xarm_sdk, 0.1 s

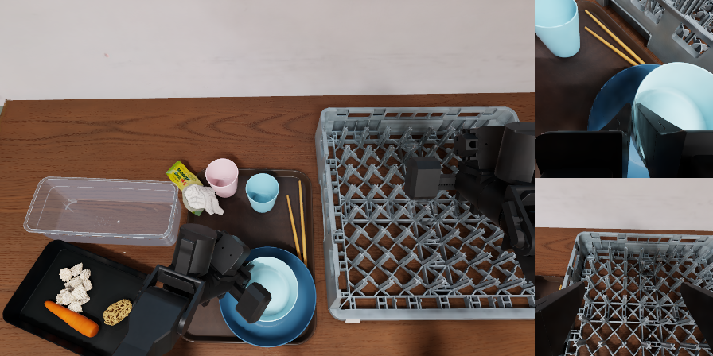R 353 -256 308, 76 -2 -65, -2 -100 1, 86. L 236 90 123, 38 -54 -75, -71 -69 14, 3. Camera 61 57 837, 46 -2 -89, -4 -100 0
right.set_servo_cartesian([352.7, -256.0, 307.8, 178.9, -49.7, -0.1])
right.set_gripper_position(850)
left.set_servo_cartesian([236.1, 90.0, 122.8, 169.2, -40.6, -38.5])
left.set_gripper_position(31)

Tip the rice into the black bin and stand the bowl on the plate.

right.set_servo_cartesian([352.7, -255.9, 307.9, 178.8, -49.8, 0.0])
left.set_servo_cartesian([237.1, 87.7, 67.3, 167.3, -40.2, -36.9])
left.set_gripper_position(0)
